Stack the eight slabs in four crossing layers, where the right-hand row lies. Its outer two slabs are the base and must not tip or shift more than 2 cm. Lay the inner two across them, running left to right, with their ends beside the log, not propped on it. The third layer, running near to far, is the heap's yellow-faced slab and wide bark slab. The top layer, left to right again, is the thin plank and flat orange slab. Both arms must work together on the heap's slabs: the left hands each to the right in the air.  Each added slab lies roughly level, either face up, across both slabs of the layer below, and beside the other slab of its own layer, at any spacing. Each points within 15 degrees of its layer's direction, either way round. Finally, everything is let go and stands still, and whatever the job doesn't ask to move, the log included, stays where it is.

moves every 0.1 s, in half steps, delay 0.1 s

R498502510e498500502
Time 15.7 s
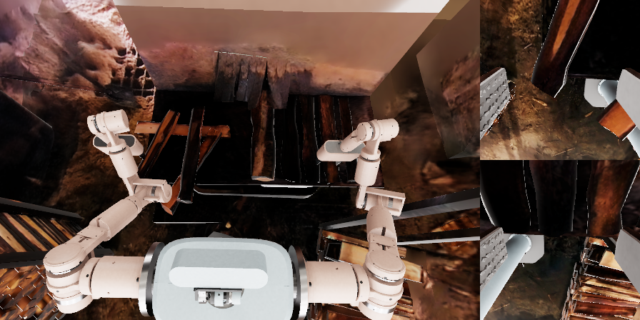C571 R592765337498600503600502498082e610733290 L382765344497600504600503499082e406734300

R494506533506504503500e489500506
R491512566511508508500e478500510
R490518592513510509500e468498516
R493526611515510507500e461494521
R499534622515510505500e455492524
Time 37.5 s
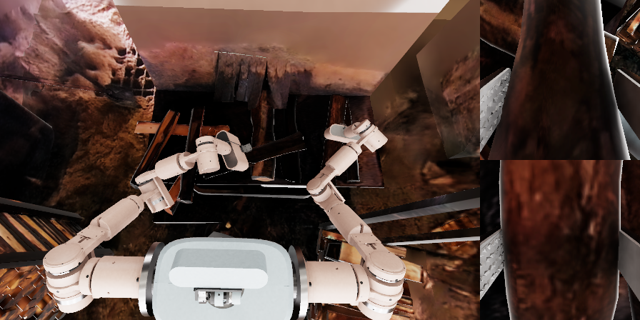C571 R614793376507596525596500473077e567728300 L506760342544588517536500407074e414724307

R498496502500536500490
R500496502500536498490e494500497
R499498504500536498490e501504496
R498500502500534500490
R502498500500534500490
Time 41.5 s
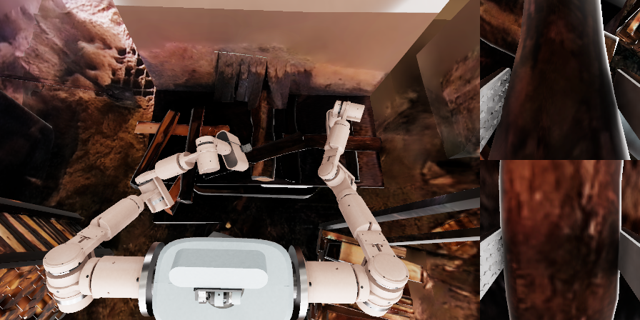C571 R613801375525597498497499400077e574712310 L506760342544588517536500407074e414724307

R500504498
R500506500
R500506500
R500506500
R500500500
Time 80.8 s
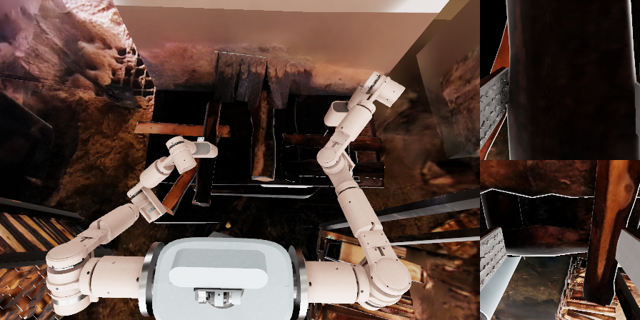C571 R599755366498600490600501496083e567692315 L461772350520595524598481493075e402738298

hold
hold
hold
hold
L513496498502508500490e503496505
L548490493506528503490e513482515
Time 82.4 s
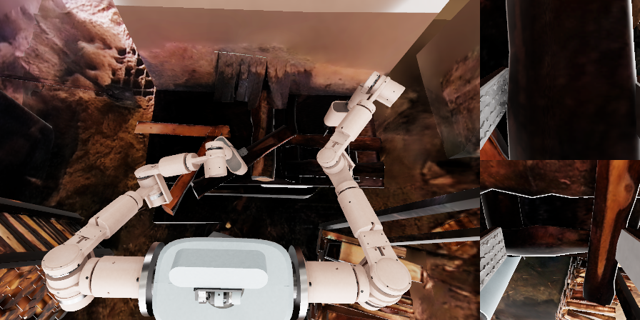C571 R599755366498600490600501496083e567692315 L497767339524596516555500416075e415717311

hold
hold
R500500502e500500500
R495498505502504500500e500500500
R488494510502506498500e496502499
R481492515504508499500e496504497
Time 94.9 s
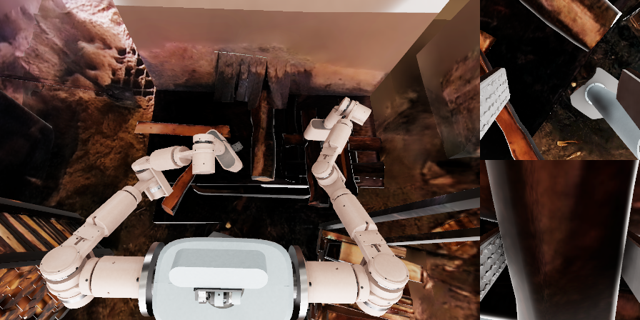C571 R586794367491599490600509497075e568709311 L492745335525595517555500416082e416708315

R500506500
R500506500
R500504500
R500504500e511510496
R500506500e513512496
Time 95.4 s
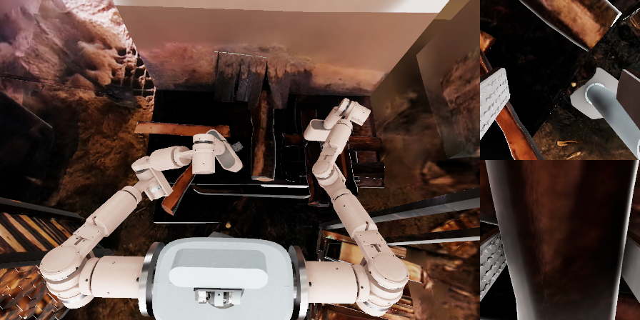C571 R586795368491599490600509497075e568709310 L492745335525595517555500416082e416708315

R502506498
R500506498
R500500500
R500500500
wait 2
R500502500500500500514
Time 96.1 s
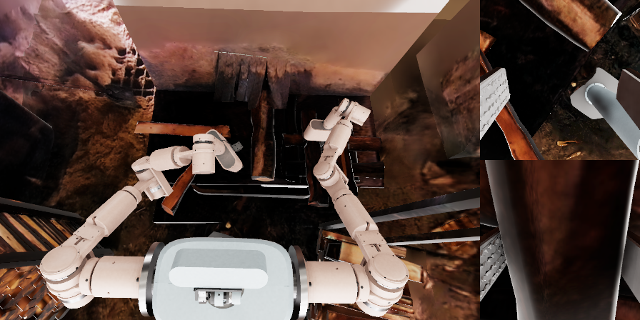C571 R586796368491599490600509497075e569711310 L492745335525595517555500416082e416708315

R500500500500500500508
hold
hold
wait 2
R500458500
R500416500
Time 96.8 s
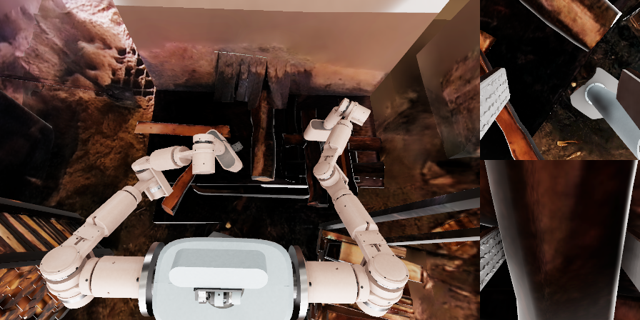C571 R587794367491599490600509496083e569710310 L492745335525595517555500416082e416708315

R475406501
R445414500
R435416498
R435416498
R437416498e472476499
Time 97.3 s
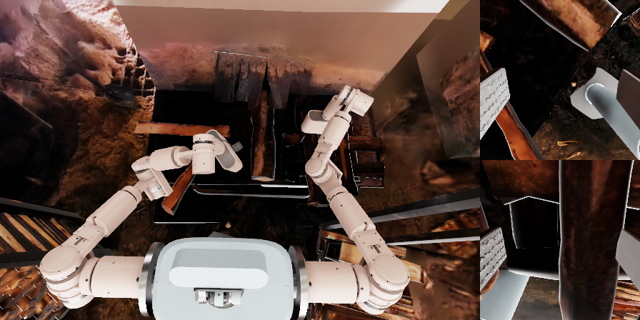C571 R577772367491599490600509496083e560703311 L492745335525595517555500416082e416708315

R437416498e478476498
R453436499
R465454499
R482476500
R496492501e506504501
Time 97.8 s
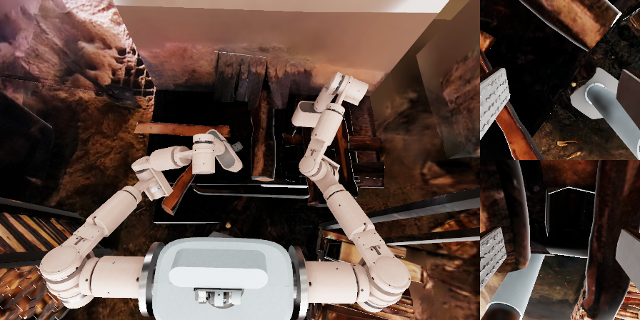C571 R565756366491599490600509496083e554697311 L492745335525595517555500416082e416708315

Re508508500
hold
hold
hold
L489514506498496500500e488512500
L451554519493486497500e450546494
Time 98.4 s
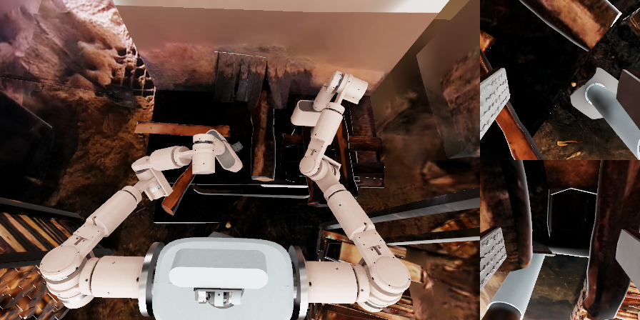C571 R564755366491599491600509497083e554697311 L492745335525595517555500416082e414710314

L400604532486472497500e403584483
L352644530484464499500e366608466
L320664516483460503500e342614443
L301666496484458507500e338600424
L311644478488464510500e351576416
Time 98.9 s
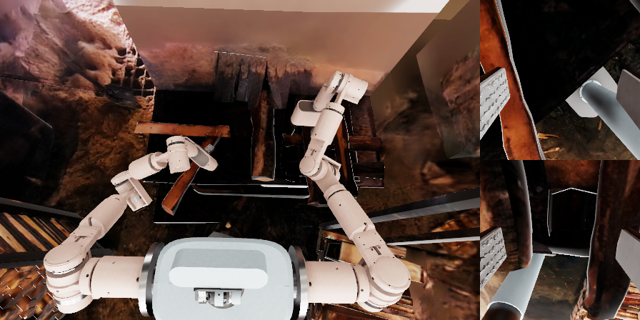C571 R564755366491599491600509497083e554697311 L460775340522597512576491436082e388729306

L337610470492474511500e378550425
L395566475495484507500e424526449
L456526487497494504500e469508480
L491506496
hold
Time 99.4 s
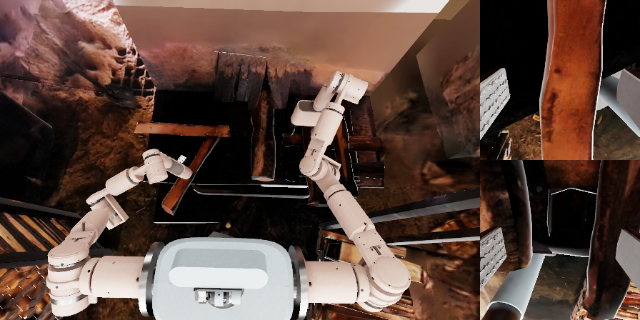C571 R564755366491599491600509497083e554697311 L432794335515598510586492450082e365740293

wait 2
L507510497
L513520494
L513520494
L509522496e520522481
L504528499e519526477
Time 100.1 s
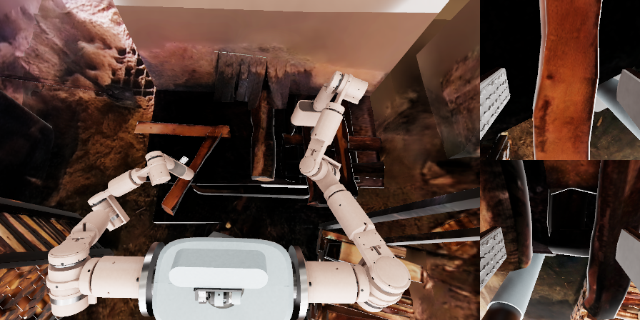C571 R564755366491599491600509497083e554697311 L434797335515598511586492449082e367741291

L505530497
L502528498
L502528498
L502520498
L502518498e513516484
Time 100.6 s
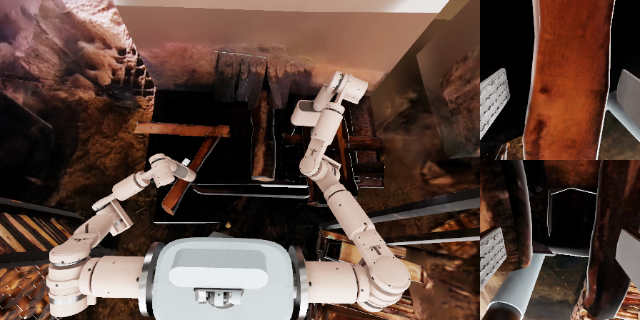C571 R564755366491599491600509497083e554697311 L435804335515598511586492450082e369746287

L502520500e516518481
L502516498
L500510498
L502504498500500500460
L500502500500500500460
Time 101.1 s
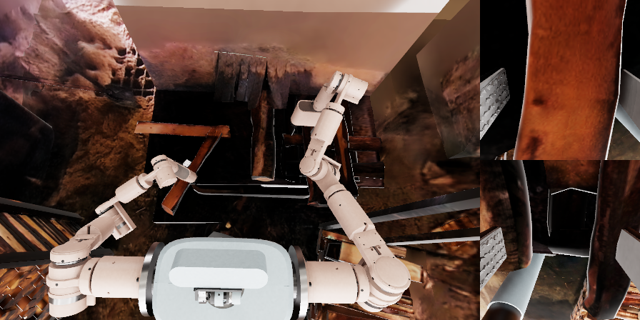C571 R564755366491599491600509497083e554697311 L435808335515598510586492450070e371748285

L500500498500500500460
L500500500500500500460
L500500500500500500460
L498486500
L498472500
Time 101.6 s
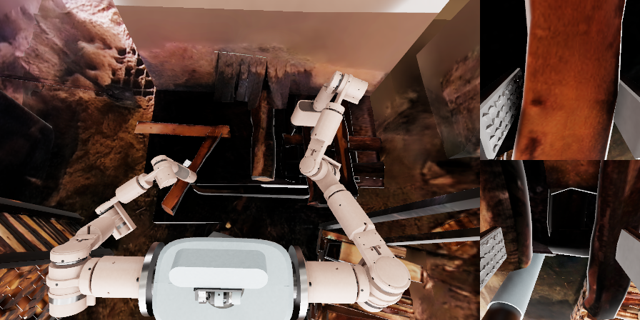C571 R564755366491599491600509497083e554697311 L435808335515598510586492450059e372748285

L526450501
L556432507
L572422506e581486536
L572422506e585482533
L572422506
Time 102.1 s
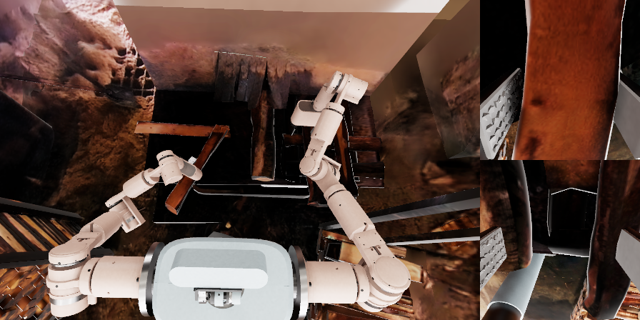C571 R564755366491599491600509497083e554697311 L445794334514599509586493450059e382745291

L572422506
L556440505
L540456504
L520478502
L508492502
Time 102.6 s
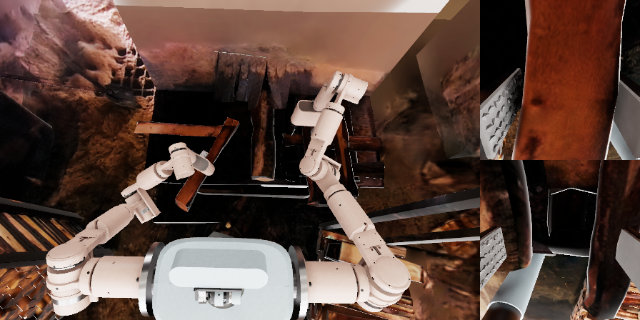C571 R564755366491599491600509497083e554697311 L458780335514598510586493450059e397738299

hold
hold
L512496502500504500490e507492505
L542488504500514502490e524474521
L577478505500528502490e544450535
L601468503502536502490e561430544
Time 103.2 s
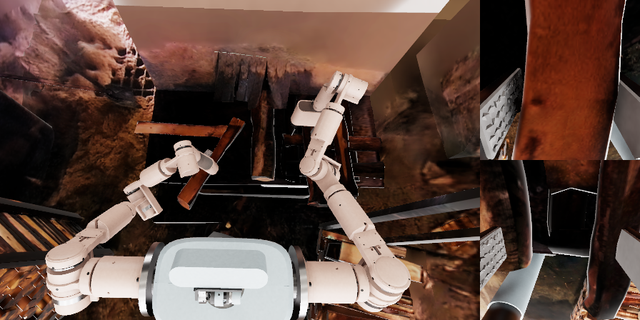C571 R564755366491599491600509497083e554697311 L464778336514599509582493444059e401734302

L609462503501538504490e570412546
L606456502503538507490e575400543
L593456502504534509490e573398533
L577460503504528509490e567406521
L556468503505520507490e551424512
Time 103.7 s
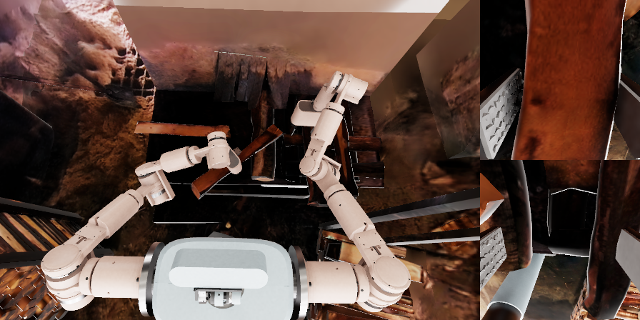C571 R564755366491599491600509497083e554697311 L490769336511599505559498420059e418713312

L532478504504510503490e529454506
L512490502e512482502
hold
hold
hold
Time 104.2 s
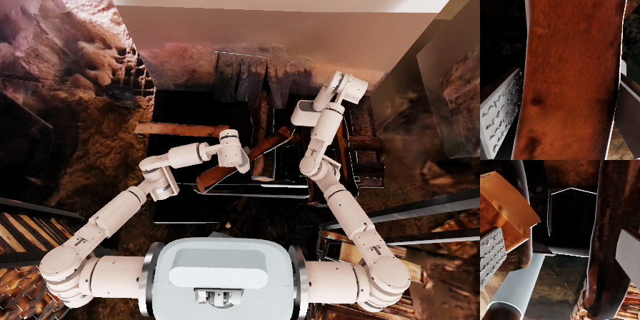C571 R564755366491599491600509497083e554697311 L496765337509599506553500415059e424703313

hold
R498500500e498502500
R495498503500504500500e498502500
R489494506502508498500e498502498
R484490509504510499500e496506497
R479488512504512499500e498504498
R475488512504514499500e498504498
R469486512504516499500e496506497
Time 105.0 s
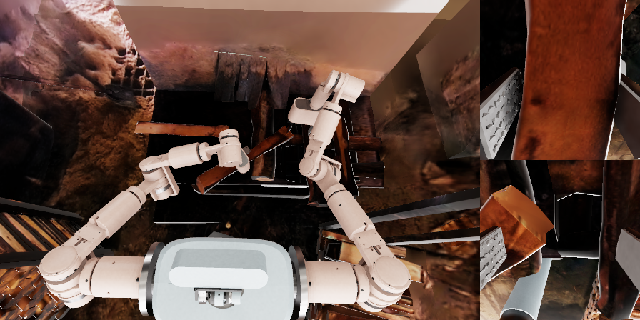C571 R560753368491599494599508487083e554697310 L496765337509599506554500416059e424703313

R465486512504520499500e499508496
R462486509506520499500e499510496
R458486508506520499500e497510495
R454486505504522499500e499506496
R451488501502522500500e501506496
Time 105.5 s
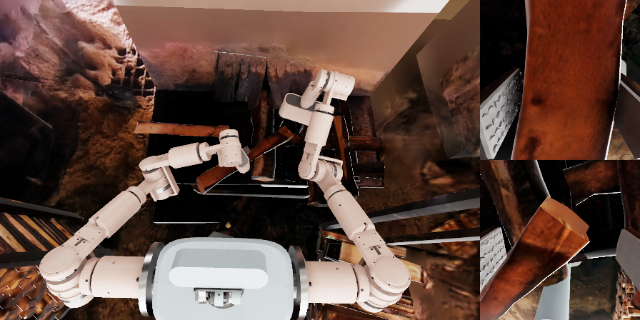C571 R550749371491600500594508467083e554700309 L496765337509599506554500416059e424703313

R450490496502522500500e501508496
R448492494502522500500e499510496
R447494488502522500500e499512494
R448496484500522500500e501512494
R449500478498522500500e501510496
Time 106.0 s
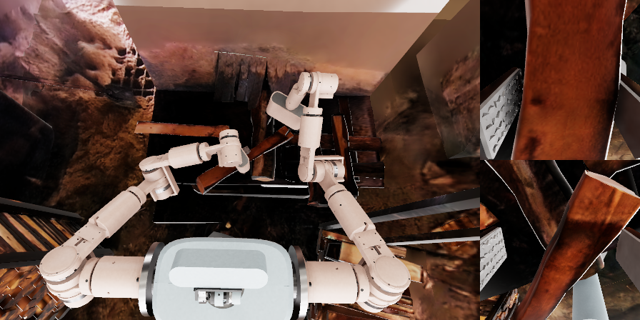C571 R536747369491600504584510446083e554702308 L496765337509599506554500416059e424703313

R452502474498520500500e501512494
R453506470498520500500e503512494
R455508469496520499500e503512494
R462510466496518499500e503510496
R466512465496516499500e503512496
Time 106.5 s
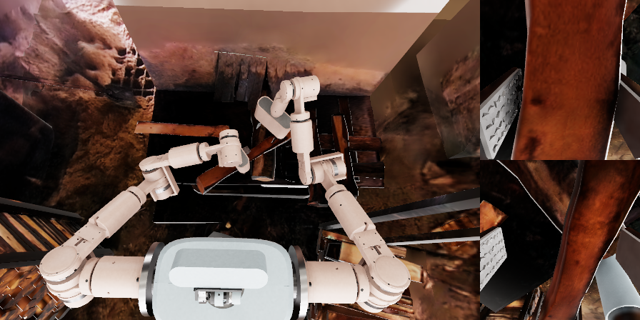C571 R524748361492600503570508429083e554704307 L496765337509599506554500416059e424703313

R470514466494516497500e503508496
R474512466494514497500e503506496
R478510467494512497500e503508496
R483512470496512497500e503508496
R487512473496510497500e505508497
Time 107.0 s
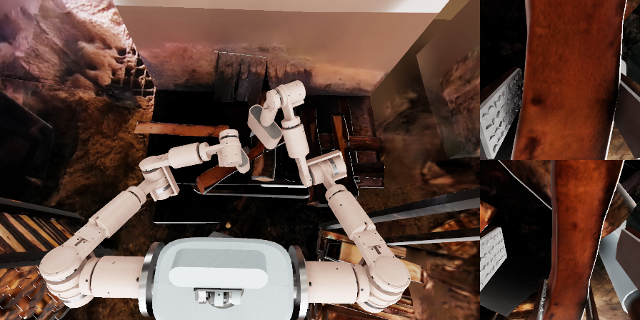C571 R517751353494600499558503419083e555707306 L496765337509599506554500416059e424703313

R490508480496506497500e502504498
R493506484498504498500e500502498
R496504491e502502498
R499502496e500500500
hold
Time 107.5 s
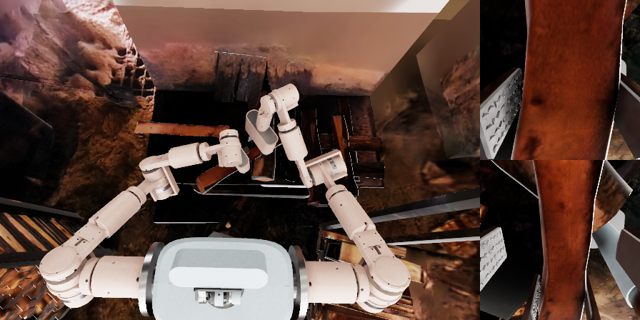C571 R514753348496600497554500416083e555708306 L496765337509599506554500416059e424703313

hold
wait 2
R498526500e501514494
R496574497e505542483
R495584495e506548479
R499546494e502524488
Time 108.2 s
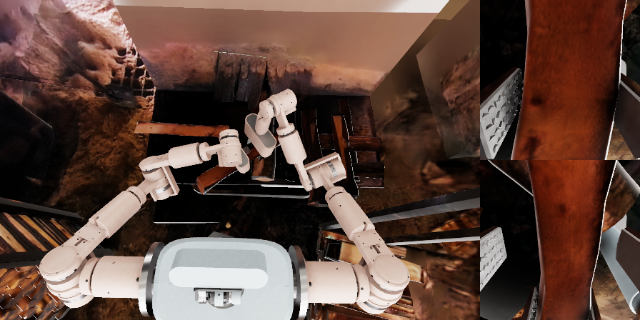C571 R514761348496600497554500416083e556712304 L496765337509599506554500416059e424703313

R501512496
hold
hold
hold
R500500502498502500460
R500500502500502500460
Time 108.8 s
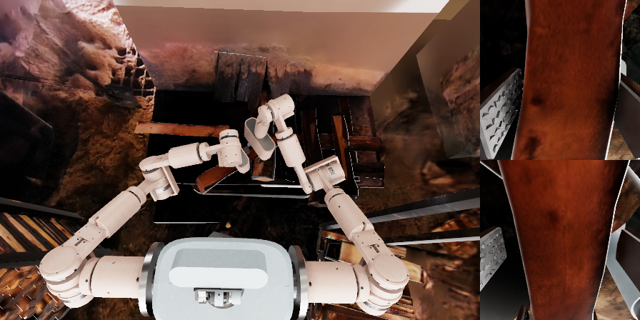C571 R514765347496600497554499416071e556715302 L496765337509599506553500415059e424703313

R500498500500500500460
R500500498500500500460
R500500500500500500460
R500500500500500500460
hold
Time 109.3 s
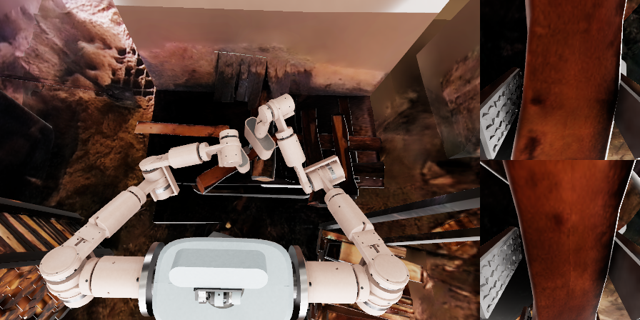C571 R514765348496600497554500416059e556715303 L496765337509599506553500415059e424703313

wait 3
L500500500500500500524
L500500500500500500524
L500500500500502500514
hold
hold
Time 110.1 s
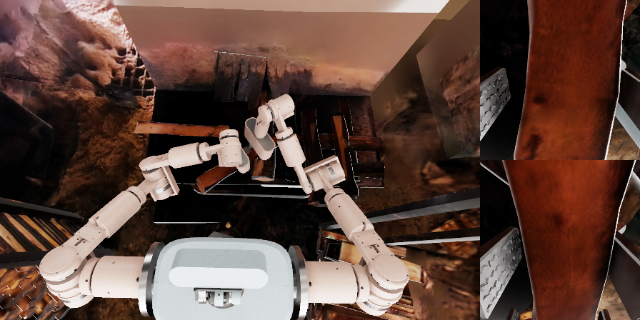C571 R514766347496600497554499416059e556715302 L496765337510599506553500415081e424703313

hold
L496464497
L493428495
L493412497
L493412497
L494432497
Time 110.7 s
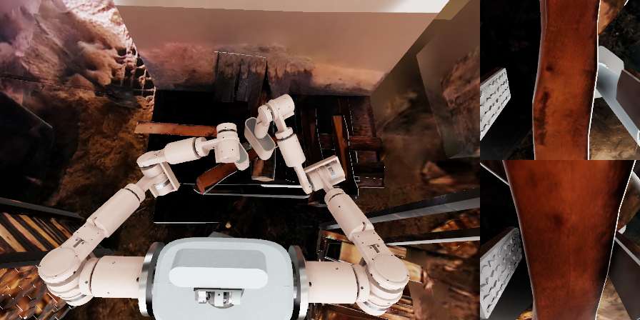C571 R514766347496600497554499416059e556715302 L495751336510599506553500415081e424697315

L496452499
L498476500
L500494500
hold
hold
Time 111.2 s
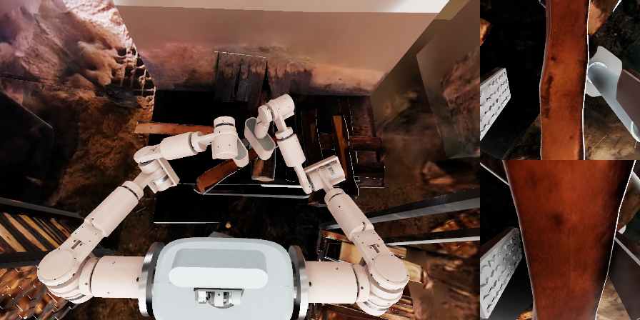C571 R514766347496600497554499416059e557715302 L494742336510599507553501415081e425690316

R505500505500502502490e502500500
R517500516499504504490e506502501
R537498532501506504490e512506502
R559500544503512507490e518510503
R582502551502516509490e524514503
R606508553501520506490e530516504
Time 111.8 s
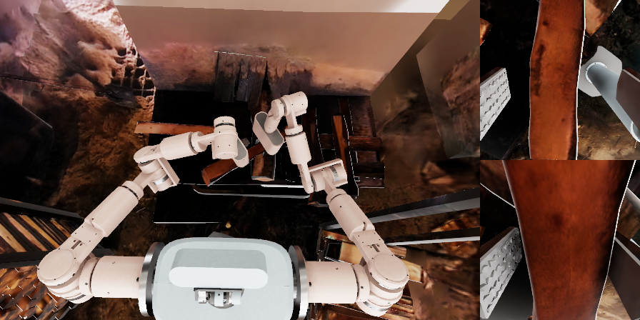C571 R523765354492600498549503413059e560717303 L494742336510599507553501415081e425690316

R631514552501522504490e536516503
R653522542501526504490e540520502
R672530527499530504490e543522500
R684538507496530501490e547520501
R688542486494530499490e549520499
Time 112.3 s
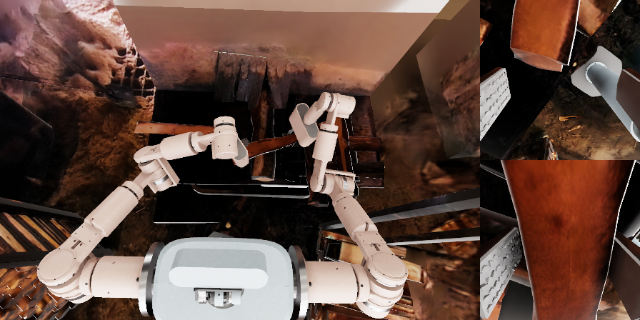C571 R561770365487599501530505405059e569722303 L494742336510599507553501415081e425690316

R684544464492530498490e549520497
R673544446490530500490e547518497
R653540434490528500490e544516494
R630536429490524498490e538514493
R602530434490518498490e532512494
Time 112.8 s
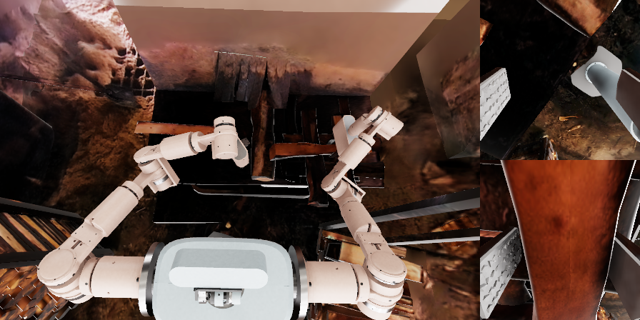C571 R605780354488599498506498400059e580726303 L494742336510599507553501415081e425690316

R573522447492514500490e525508495
R541512467496508501490e515504497
R515504487e504502499
R503502496
R500500500
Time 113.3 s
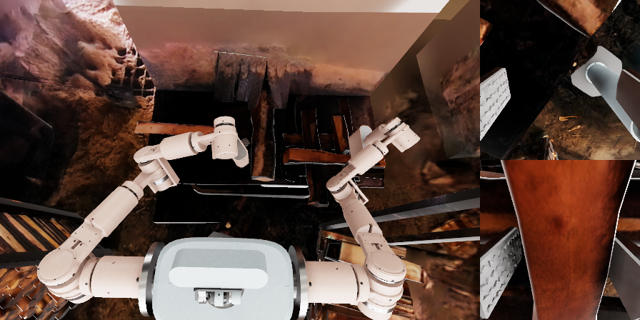C571 R619784345488599494497494400059e585728302 L494742336510599507553501415081e425690316

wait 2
R500502500
R500504500
R500506500
R500506500
R500506500
R500506500
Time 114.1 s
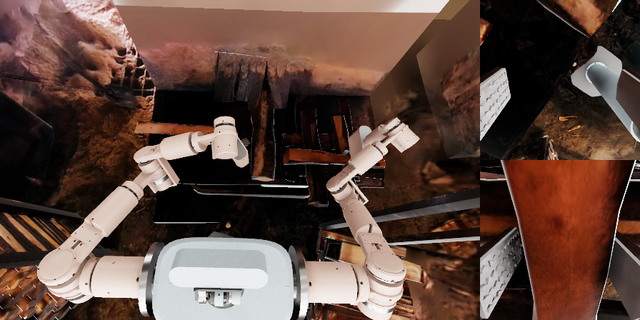C571 R619785345488599494497494400059e585728302 L494742336510599507553501415081e425690316

R498506500
R498506500
R500500500
R500500500
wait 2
R500502500500500500524
R500500500500500500524
R500500500500500500514
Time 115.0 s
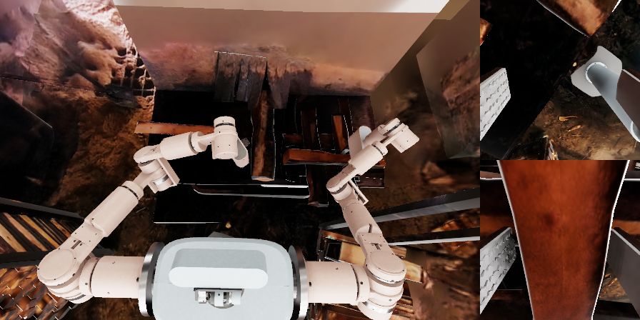C571 R619786345488599494497494400074e585728301 L494742336510599507553501415081e425690316

hold
hold
hold
R500458500
R500416500
R476408508
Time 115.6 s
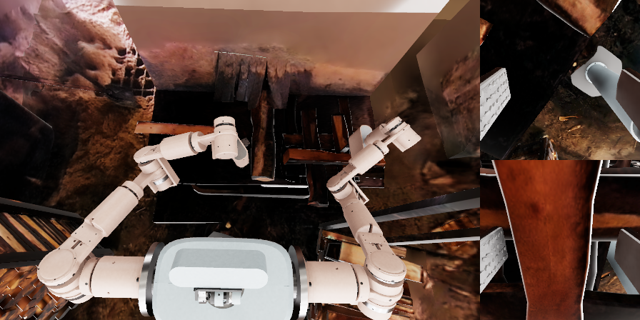C571 R618780345487599494497494400081e585726303 L494742336510599507553501415081e425690316

R451416511
R440418513
R440418513
R453436511
R468456508e466464516
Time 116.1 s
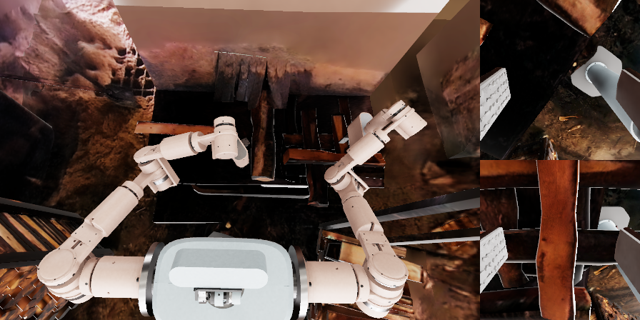C571 R607759347488599494497494400081e580717308 L494742336510599507553501415081e425690316

R485476505e476476510
R493492503
hold
hold
L499506514498494498500e491504502
L491526555498482487500e470528506
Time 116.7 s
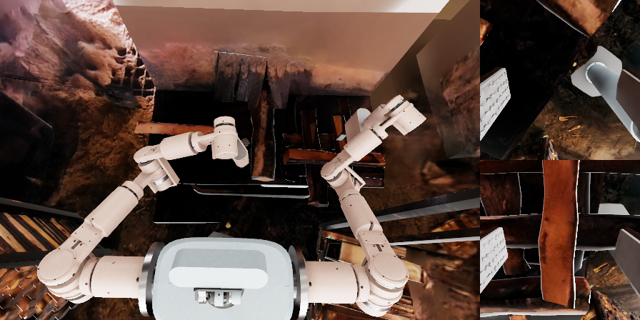C571 R603754348488599494497494400081e576713310 L494743336510599507553500416081e423692317

L474552611499466475500e439560511
L435584665500450469500e409586507
L381614701506438469500e389604495
L313638716513430476500e376612480
L368590625508458491500e426564484
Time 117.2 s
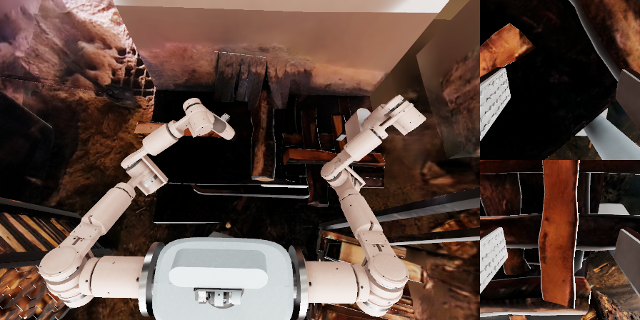C571 R603754348488599494497494400081e576713310 L478761374529594519581486443081e405708317

L332598610511460498500e425560475
L244626642520446500500e395580455
L302596584509462504500e425554467
L305582552510470510500e434544465
L254586558518464514500e420550452
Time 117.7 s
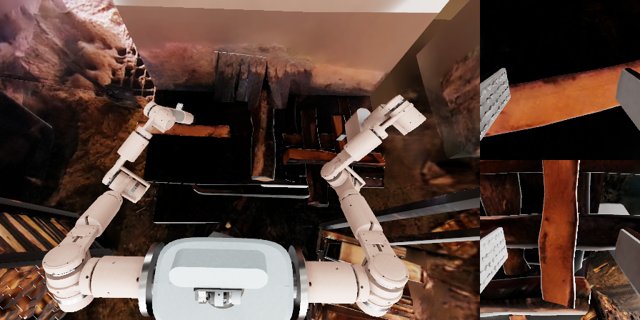C571 R603754348488599494497494400081e576713310 L429786404519590540596490476081e383725309

L247584534515466517500e422544450
L339550510508480512500e452526466
L437520500501494506500e482508488
L488504500
hold
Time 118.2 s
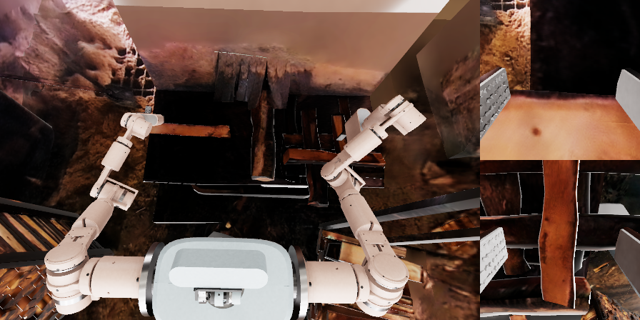C571 R603754348488599494497494400081e576713310 L388800410502587549600501494081e371732301

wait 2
L501510506
L502520513
L503522515
L505522517
L504516511502500498500
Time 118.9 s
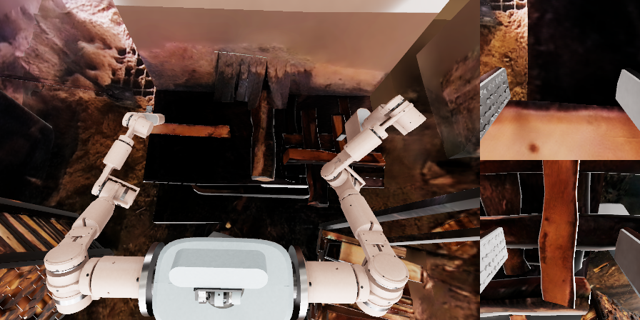C571 R603754348488599494497494400081e576713310 L388804413502587549600501494081e373731303

L504516511
L502524513
L502516511
L500506492
L498500477
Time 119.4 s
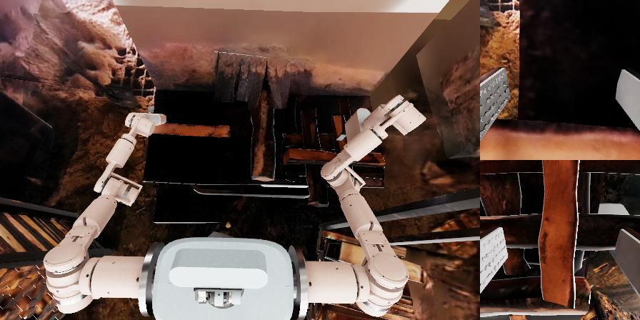C571 R603754348488599494497494400081e576713310 L389808415503586550600500493081e375730304

L497502473
L496504477
L497502475
L496502471
L496502471
